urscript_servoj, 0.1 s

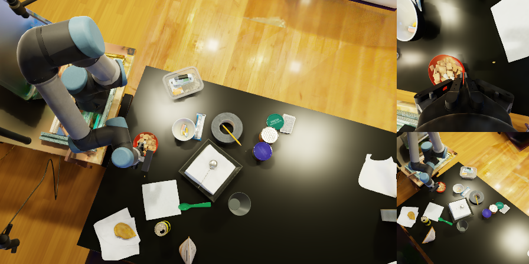R joints -241 -77 138 -140 -83 -59, 305 -215 75, 1 22 -98, -5 -97 -22, 3. Camera 616 -389 1405, -5 25 -97, 97 22 0
servoj([-4.2062, -1.3436, 2.4130, -2.4514, -1.4563, -1.0218])
rq_move(245)

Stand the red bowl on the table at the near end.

servoj([-4.2033, -1.3001, 2.4328, -2.5125, -1.4544, -1.0182])
rq_move(254)
